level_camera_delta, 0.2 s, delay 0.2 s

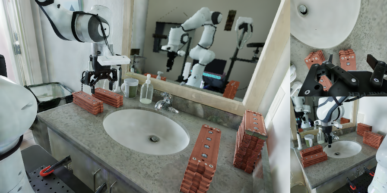R -172 272 667, 1 100 0, -71 1 -70, 88. Camera 401, 4 38 92, 99 -11 0

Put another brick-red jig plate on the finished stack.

R413552565500483501500
